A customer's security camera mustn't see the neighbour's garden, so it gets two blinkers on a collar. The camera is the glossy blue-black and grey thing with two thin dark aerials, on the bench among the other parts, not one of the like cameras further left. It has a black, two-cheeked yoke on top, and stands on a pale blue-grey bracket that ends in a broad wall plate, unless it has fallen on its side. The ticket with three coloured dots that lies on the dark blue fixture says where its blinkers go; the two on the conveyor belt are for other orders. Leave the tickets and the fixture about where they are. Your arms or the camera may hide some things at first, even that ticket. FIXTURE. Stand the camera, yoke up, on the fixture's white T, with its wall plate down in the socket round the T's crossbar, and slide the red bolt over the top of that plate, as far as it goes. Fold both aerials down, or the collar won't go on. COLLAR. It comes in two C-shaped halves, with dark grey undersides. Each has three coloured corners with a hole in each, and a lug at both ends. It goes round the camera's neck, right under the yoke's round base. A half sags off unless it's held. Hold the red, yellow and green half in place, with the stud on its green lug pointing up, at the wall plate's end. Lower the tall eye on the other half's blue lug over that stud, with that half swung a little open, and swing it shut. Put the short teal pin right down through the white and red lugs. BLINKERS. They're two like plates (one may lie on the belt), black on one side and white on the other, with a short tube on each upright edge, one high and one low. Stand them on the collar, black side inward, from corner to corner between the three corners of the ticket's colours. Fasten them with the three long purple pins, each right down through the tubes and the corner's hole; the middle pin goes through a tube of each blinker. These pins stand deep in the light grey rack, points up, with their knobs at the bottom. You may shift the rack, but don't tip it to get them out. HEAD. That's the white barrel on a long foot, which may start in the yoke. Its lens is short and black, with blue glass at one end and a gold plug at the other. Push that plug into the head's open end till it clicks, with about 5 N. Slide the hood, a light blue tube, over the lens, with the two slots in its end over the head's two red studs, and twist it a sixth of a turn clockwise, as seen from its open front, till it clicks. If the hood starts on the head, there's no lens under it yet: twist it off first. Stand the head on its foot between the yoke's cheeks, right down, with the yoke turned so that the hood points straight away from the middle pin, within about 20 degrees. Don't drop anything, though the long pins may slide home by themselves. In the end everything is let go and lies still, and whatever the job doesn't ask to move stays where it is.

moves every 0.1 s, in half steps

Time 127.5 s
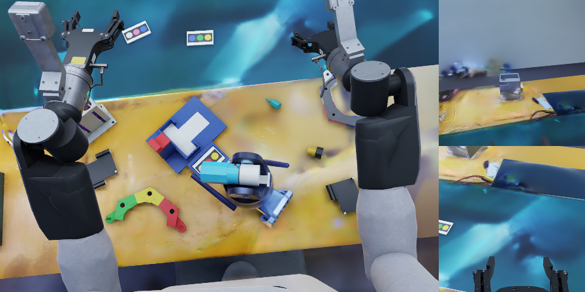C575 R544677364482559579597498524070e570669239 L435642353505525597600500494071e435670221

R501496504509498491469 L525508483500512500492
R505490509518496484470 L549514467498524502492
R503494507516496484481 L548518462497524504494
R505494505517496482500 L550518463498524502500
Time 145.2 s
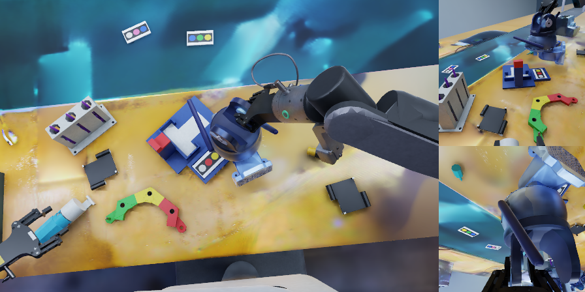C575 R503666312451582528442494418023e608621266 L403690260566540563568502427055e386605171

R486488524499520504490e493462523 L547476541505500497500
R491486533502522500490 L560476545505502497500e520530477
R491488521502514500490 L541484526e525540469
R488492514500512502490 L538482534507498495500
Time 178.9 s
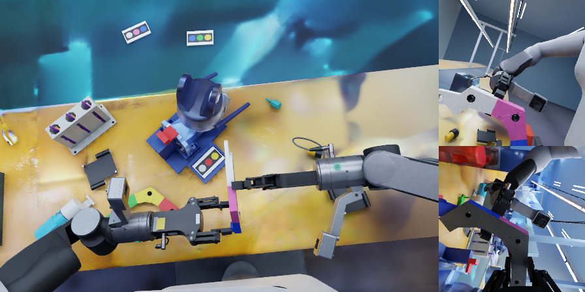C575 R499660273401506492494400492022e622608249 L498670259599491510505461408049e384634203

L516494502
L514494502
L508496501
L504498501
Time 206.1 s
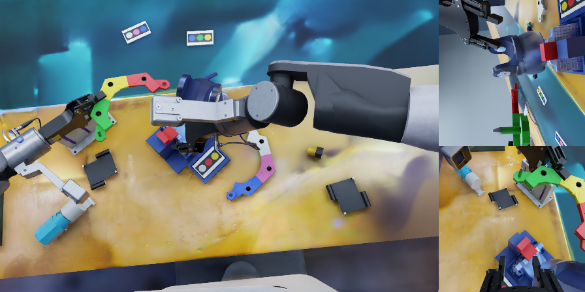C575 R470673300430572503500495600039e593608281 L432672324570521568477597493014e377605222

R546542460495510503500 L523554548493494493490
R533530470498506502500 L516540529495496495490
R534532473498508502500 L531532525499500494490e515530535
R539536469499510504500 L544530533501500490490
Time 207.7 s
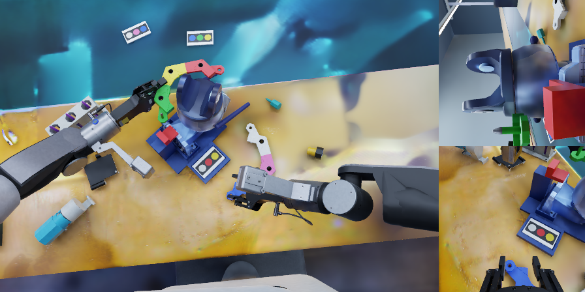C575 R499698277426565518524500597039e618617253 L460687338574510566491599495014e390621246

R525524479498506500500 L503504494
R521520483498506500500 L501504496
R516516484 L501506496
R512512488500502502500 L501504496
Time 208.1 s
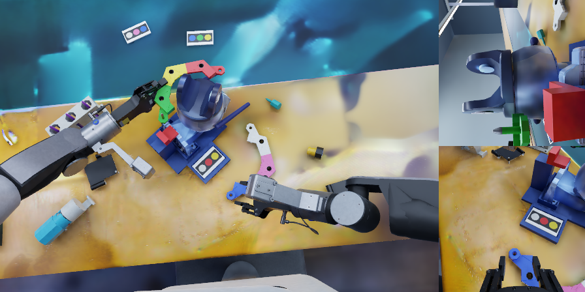C575 R503701274426565520527501596039e620617250 L460687337575510566491599494014e390621246

R512510490 L501504496
R513514492498504500500
R513514494
R511512492
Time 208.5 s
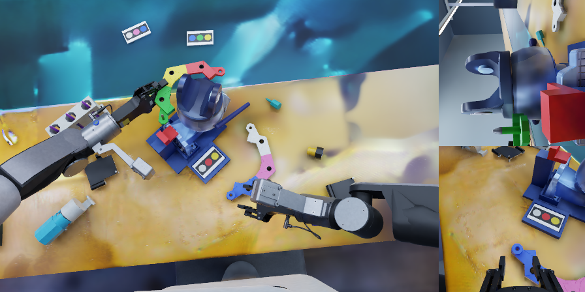C575 R505703272426564520528502596039e621616249 L461687337575511566491599494014e390621246

R509510495
R506506499
R504504501
R502504500
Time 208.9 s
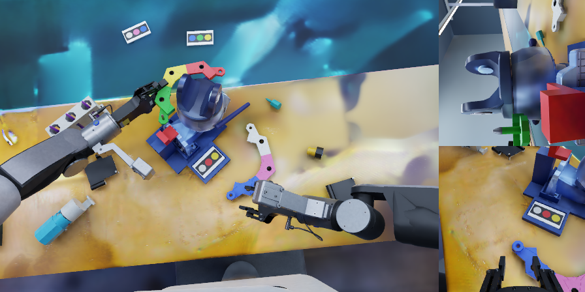C575 R505703272426565520528502596039e621616248 L461687337575511566491599494014e390621246

hold
hold
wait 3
R483514506 L505500493
R471524508 L510502487
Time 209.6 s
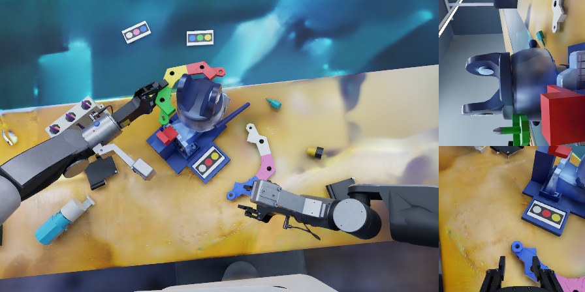C575 R504705273427565521529502596039e620618250 L461687336575510566491599495014e390621246

R473522506 L510504487
R479518505500502500500 L509502491
R481516505 L509502491
R482514501 L509500491
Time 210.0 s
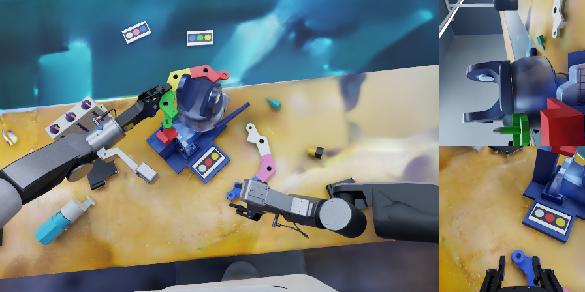C575 R499709273427564522530502595039e616623254 L463687334575510566491599495014e389621245

R490510503 L505502495
R491508505 L503500496
R489508505 L503500496
R489508505 L505500495
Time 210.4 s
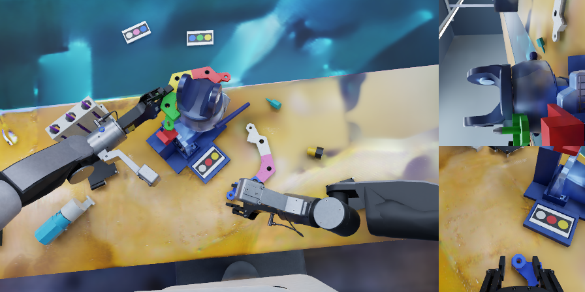C575 R497711274427564522530502596039e614625256 L464687333575510566491599494014e389621245

R492508503 L505500497
R495504503 L505500495
L507498493
L505498495
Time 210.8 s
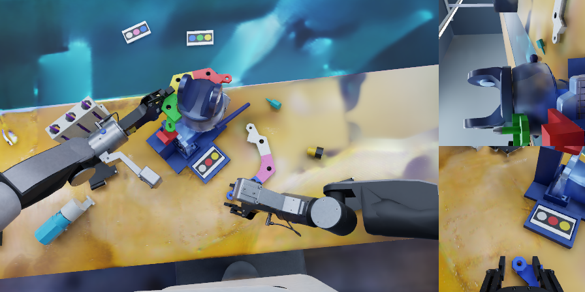C575 R496712274427564521530502596039e613626257 L465687332574511566491599494014e389621244

L504500499
L504500499
L504498499
L504498499
L504500499
L504498499
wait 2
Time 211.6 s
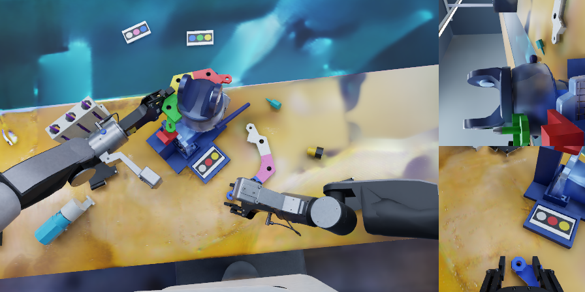C575 R496712274427565522530502595039e613626257 L465687332574511566491599494014e389621244

hold
hold
R500500500500500500461
R500500500500500500461
R500500500500500500475
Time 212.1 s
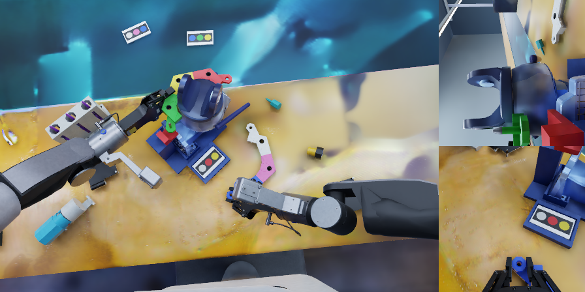C575 R496712274427565522530502595020e613625257 L465687332574511566491599494014e389621244

R500500500500500500481
R500500500500500500481
R500500500500500500481
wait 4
R495462505500504500490
R490422511500508500490
R469402534499520504490
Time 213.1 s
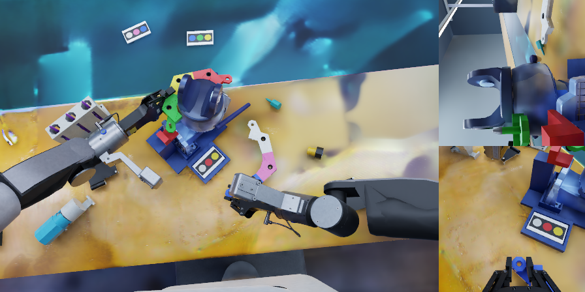C575 R495703276429566525536503593020e614624257 L465687332574511566491599494014e389621244

R454408554499532506490
R442414554499532506490
R440420550497532506490
R440428552499534506490e440550538
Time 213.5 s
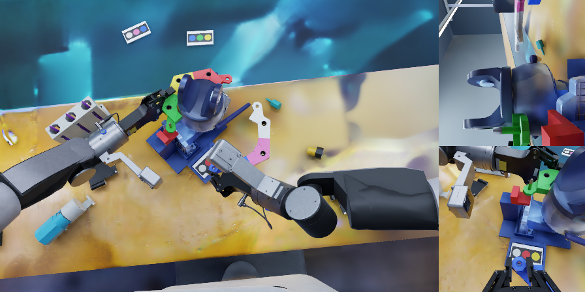C575 R486688289437565542559505581020e607628263 L465687332574511566491599494014e389621244

R440434552499534506490e428556538
R441448544497530506490
R445458545497528504490
R461472531497520504490
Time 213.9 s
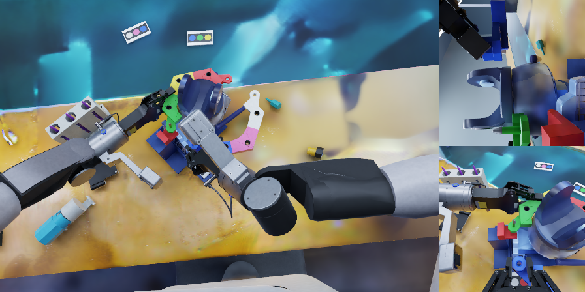C575 R477679299447565554575508565020e592637270 L465687332574511566491599494014e389621244

R462476529499520504490
R467484534498524502490
R462482529497520504490
R477490519497512504490
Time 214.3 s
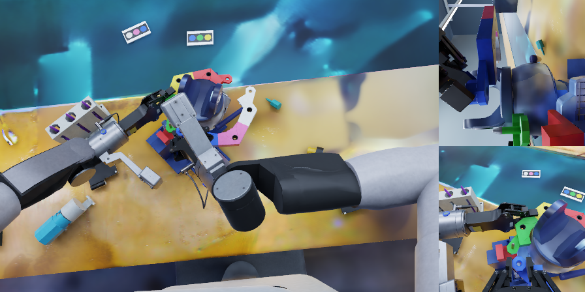C575 R471675305454565560584510553020e580641274 L465687332574511566491599494014e389621244

R482494516499510504490
R485496518500512502490
R482496516498512502490
R486496514498510502490
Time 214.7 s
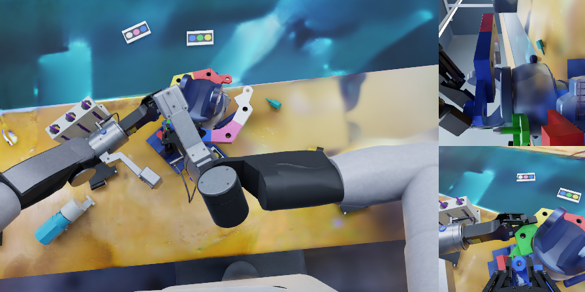C575 R468675308458565563588511546020e574643275 L465687332574511566491599494014e389621244

R488496510500508500490
R490498511500508500490
R488496510498506502490
R488496510498506502490
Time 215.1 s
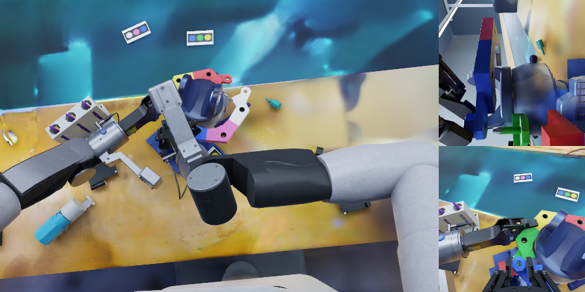C575 R465675310461567564590513542020e570642276 L465687332574511566491599494014e389621244

R492494511e486438542
R499492510e492456529
R501492508
hold
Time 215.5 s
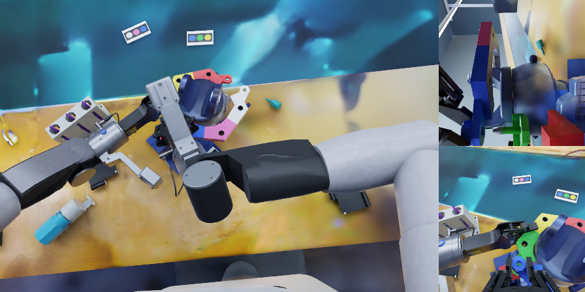C575 R465674311462566565590512541020e569636281 L465687332574511566491599494014e389621244

hold
hold
R500510500
R500518498502502500490
R501524496
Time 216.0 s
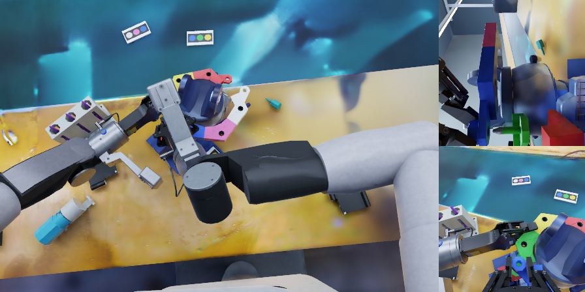C575 R465676311462565566591512540020e569636281 L465687332574511566491599494014e389621244

R497526493
R497522495
R498520498e499492504
R498518498e499490506
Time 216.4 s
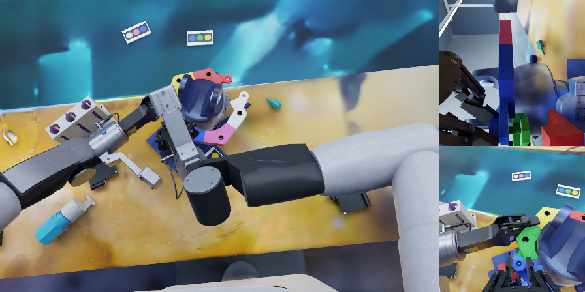C575 R464680311462565566591512540020e569637280 L465687332574511566491599494014e389621244

R498514500
R498510500
R498508500502486502490
R498508498502474502490
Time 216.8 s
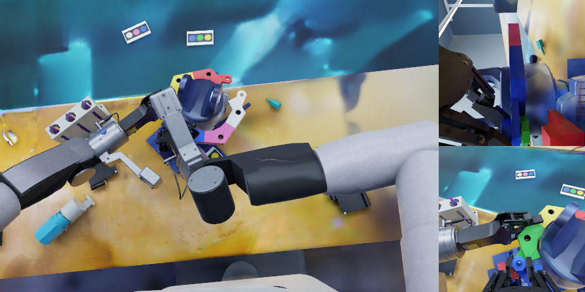C575 R464682310458565563588513546020e571635281 L465687332574511566491599494014e389621244

R502504500504466503490
R502500500504462503490
R504500501504462501490
R504500499504462501490
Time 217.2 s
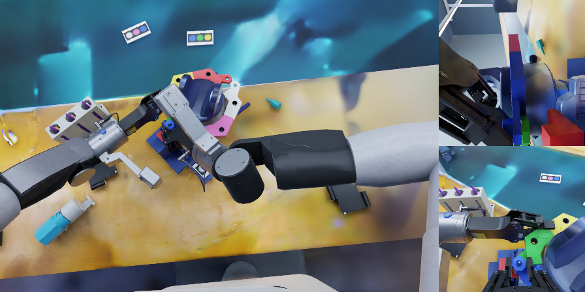C575 R464682310440562551572513569020e582629280 L465687332574511566491599494014e389620244

R504500501502478500490
hold
hold
hold
hold
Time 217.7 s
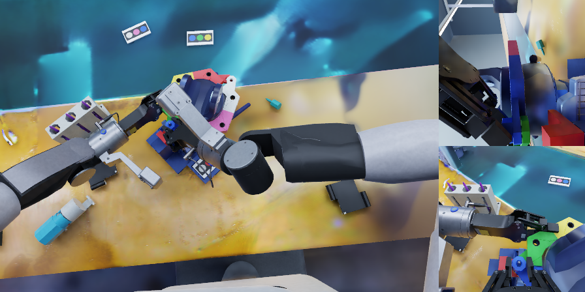C575 R464682310437562547567512573020e585626280 L465687332574511566491599494014e389620244

R500502500502488500490
R500502500502474500490
R502502500502482500490
hold
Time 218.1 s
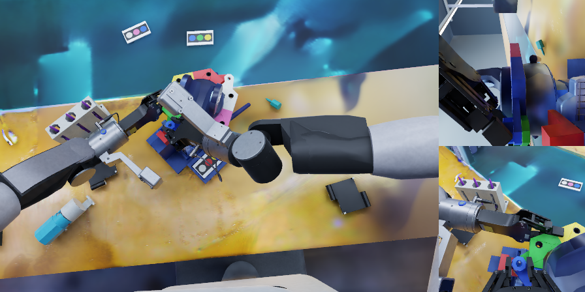C575 R464683310432561541558512580021e587624280 L465687332574511566491599494014e389620244

hold
hold
hold
R500500500500502500514
R500500500500502500512
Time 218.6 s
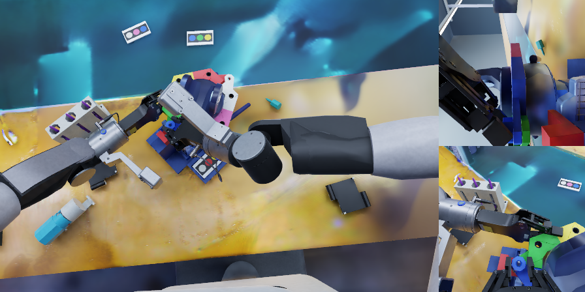C575 R464683310432561541559511580026e587624280 L465687332575511566491599494014e389620244

R500500500500500500510
hold
hold
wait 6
R502470502
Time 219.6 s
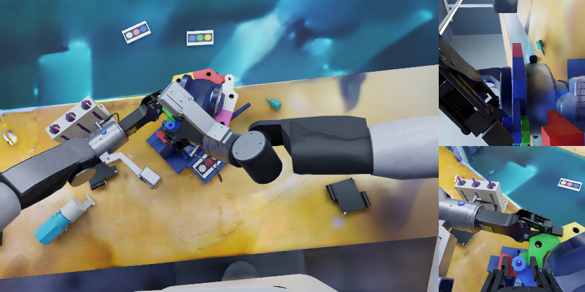C575 R464682310432561541559512580032e588623280 L465687332574511566491599494014e389621244

R506442503
R529440496
R553460483506500501500
R557478480
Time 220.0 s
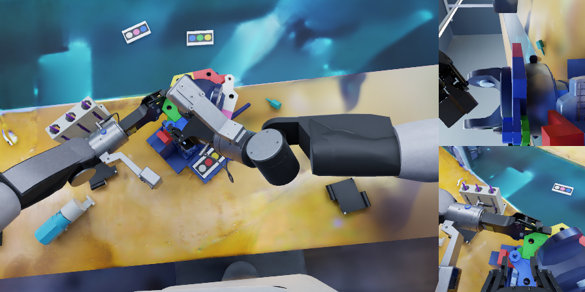C575 R469673309432561542559511580032e594620278 L465687332574511566491599494014e389621244

R560488476504500501500e559496458
R566494475e564498449
R571504472502502500500
R549502481
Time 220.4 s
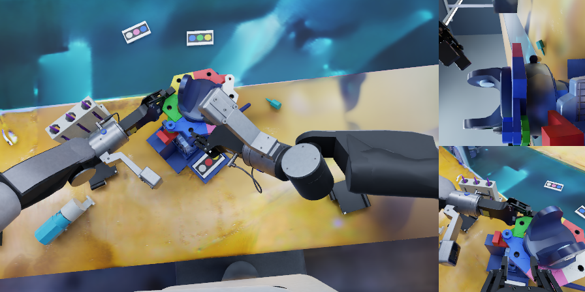C575 R482671304432558544559508580032e606618269 L465687332575511566491599494014e389621244

R549510483502500500500
R561512484
R575520484502502498500
R552512489
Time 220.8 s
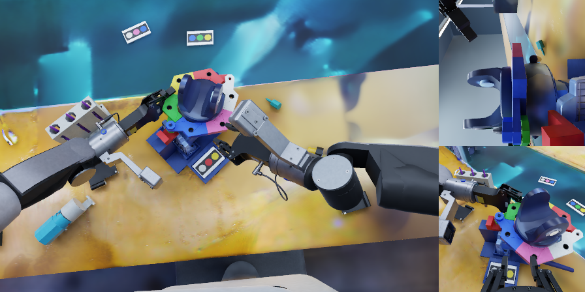C575 R495674301432557546559506580032e616614257 L465687332575511566491599494014e389621244

R549518495500504500500
R558520502504502501500
R572530506
R552522505500504498500
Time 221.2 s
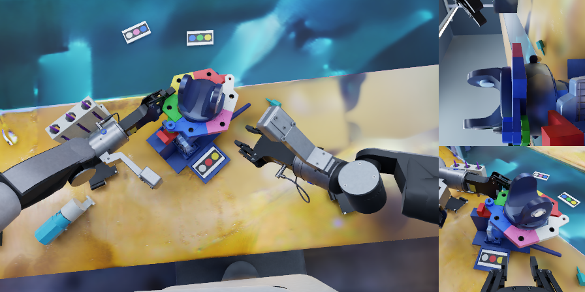C575 R505677302432556548560504580032e622611248 L465687332575511566491599494014e389621244

R548526515502504498500
R551532522504502501500
R566542530
R546530519500502498500
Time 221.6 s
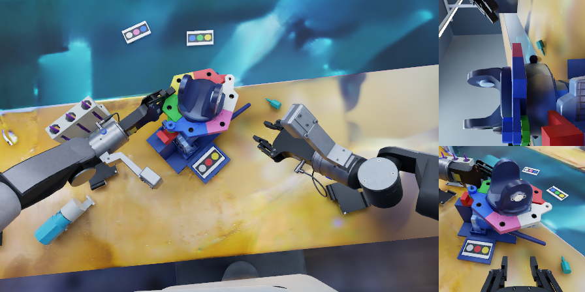C575 R515683306433555550561502579032e624609243 L465687332575511566491599494014e389621244

R539532524502504498500
R540538530
R547550537500504500500
R531534527
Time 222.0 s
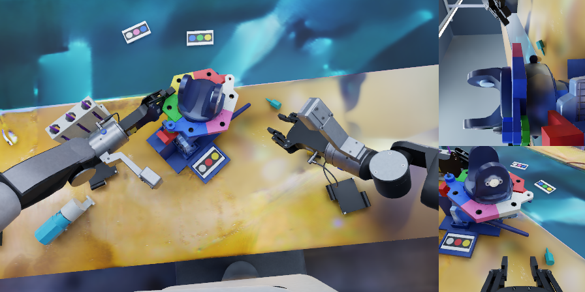C575 R523690313434554552563501578032e624610243 L465687332575511566491599494014e389621244

R525538524
R525544534500502498500
R531552539498504498500e490526515
R519538525e493524507
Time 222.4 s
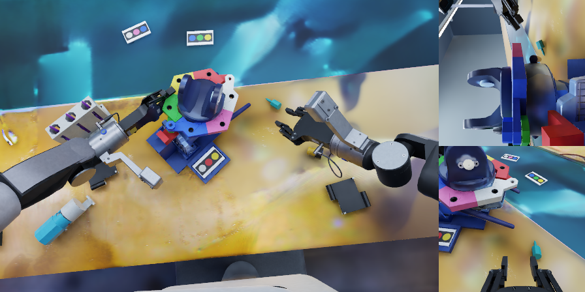C575 R529698319435554553564501577032e623613245 L465687332575511566491599494014e389621244

R517534523498504500500
R513530520
R511526520
R510522518498502500500
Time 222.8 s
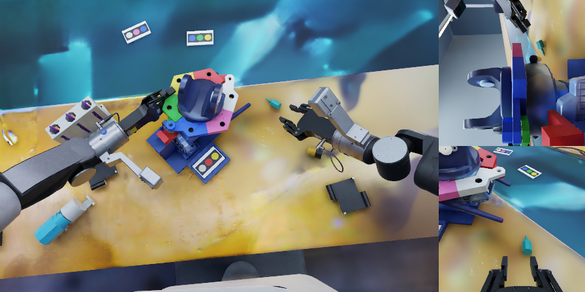C575 R532704323436555554565501576032e621616247 L465687332575511566491599494014e389621244

R506518513
R503512510
R503510510
R505510509500502500500
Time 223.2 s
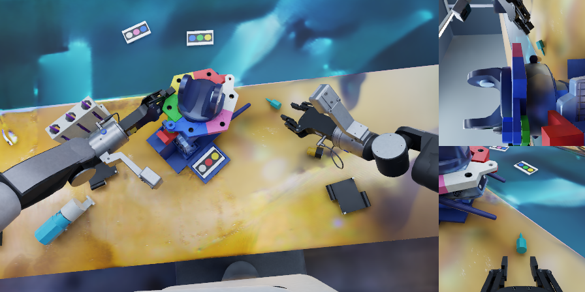C575 R533706326437556554566502575032e620617249 L465687332575511566491599494014e389621244

R505512509
R503512508
R501508504
hold
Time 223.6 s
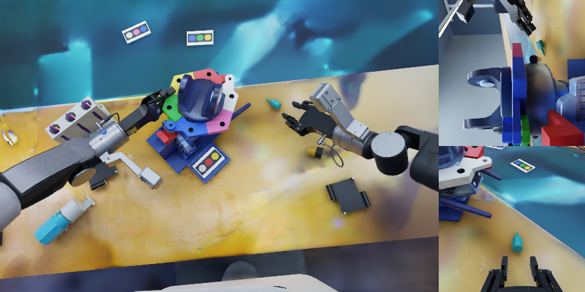C575 R534708327437556555566501575032e620618250 L465687332575511566491599494014e389621244

hold
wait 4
R486510512500502500506
R477518521500502500506
R475518519
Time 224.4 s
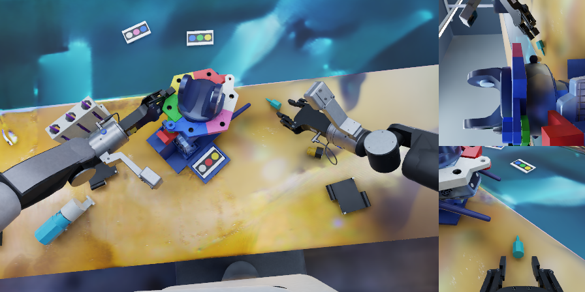C575 R531710329437555555567502574037e618620252 L465687332575511566491599494014e389621244

R482516516
R486514514
R488510512
R490508511
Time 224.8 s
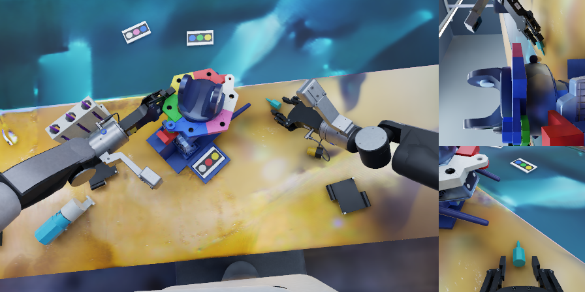C575 R528713332437555555567502574037e615623255 L465687332575511566491599494014e389621244

R491508509
R493508509
R493508509
R493506507
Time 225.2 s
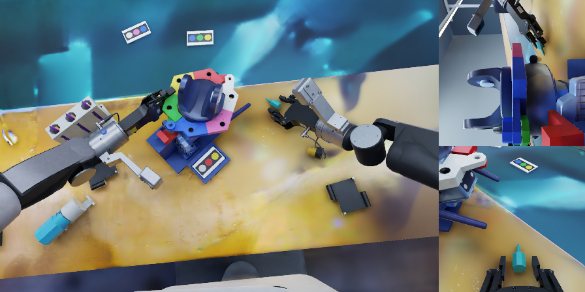C575 R526714333437555555567502574037e613625257 L465687332575511566491599494014e389621244

R495502503
hold
hold
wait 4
R500500502498500500463
